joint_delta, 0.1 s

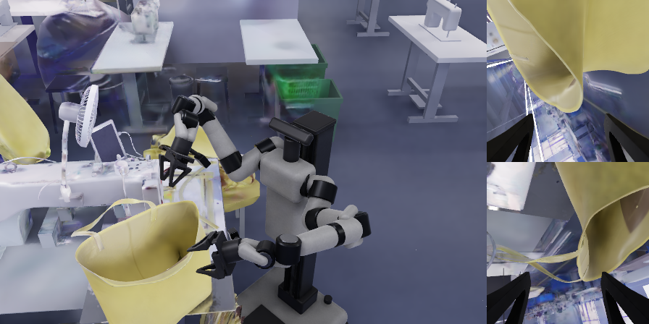R joints 19 143 91 -92 34 -37 -82, 506 -87 745, 60 7 -80, 17 96 22, 62. L joints 40 137 78 -82 24 -47 -24, 604 159 665, 59 -71 -40, -1 48 -88, 61. Torso joints 489. Base. Camera 1064 810 1517, -58 -59 -56, -72 70 0

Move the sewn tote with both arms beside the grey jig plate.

R483505488478505537503499 L496551453572507434540501 B500500500
